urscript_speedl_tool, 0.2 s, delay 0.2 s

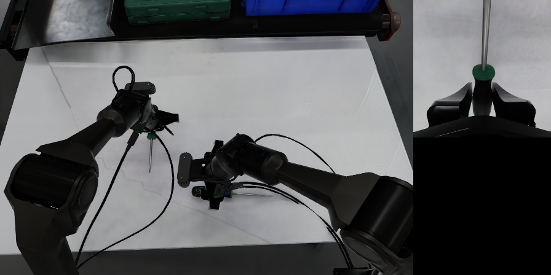R -2 729 228, -24 97 7, -9 5 -99, 65. L -159 735 394, 0 95 30, -100 2 -6, 29. Camera 790, -1 90 44, 100 1 0

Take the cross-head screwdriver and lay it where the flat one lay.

speedl(in_tool([0.001, -0.002, 0.003, 0.02, 0.01, 0.01]), a=5) # right
rq_move(58) # right
speedl(in_tool([0.003, -0.003, -0.002, -0.01, -0.01, -0.01]), a=5) # left
rq_move(255) # left
